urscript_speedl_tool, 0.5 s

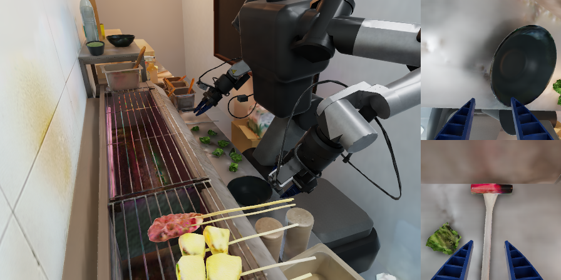R -73 523 1256, -72 65 -24, -31 0 95, 35. L 189 479 591, -34 89 30, -61 -45 65, 40. Camera 583, 0 48 88, 100 1 0

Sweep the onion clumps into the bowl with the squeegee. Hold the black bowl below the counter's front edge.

speedl(in_tool([-0.026, 0.000, 0.022, -0.07, 0.05, 0.04]), a=5) # right
rq_move(169) # right
speedl(in_tool([-0.005, -0.002, 0.058, 0.01, 0.01, -0.14]), a=5) # left
rq_move(156) # left
